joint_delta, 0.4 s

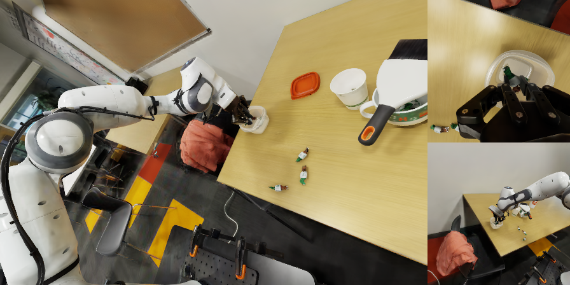R joints 11 50 -14 -93 13 140 79, 668 -17 69, -3 -2 -100, 100 3 -3, 24. Camera 214 -519 636, 38 71 -59, 25 -69 -67

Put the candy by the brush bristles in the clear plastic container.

R485527515514517530489476
